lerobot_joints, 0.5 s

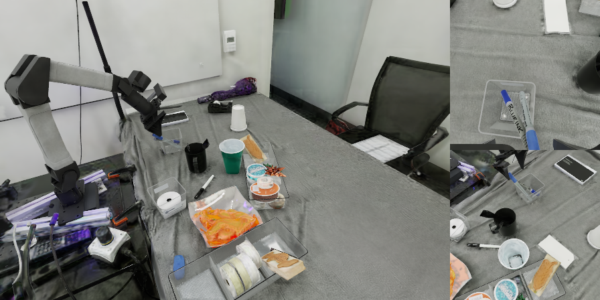R joints 30 94 66 -29 14 31, 344 175 141, 58 5 -81, -7 -99 -11, 74. Camera 250 -732 617, 33 75 -57, 90 -44 -5
{"j1.pos": 29.8, "j2.pos": 93.9, "j3.pos": 66.5, "j4.pos": -29.4, "j5.pos": 14.0, "j6.pos": 31.5, "grip.pos": 100}

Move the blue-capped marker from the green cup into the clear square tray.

{"j1.pos": 31.6, "j2.pos": 86.4, "j3.pos": 76.1, "j4.pos": -46.6, "j5.pos": 15.0, "j6.pos": 33.1, "grip.pos": 100}
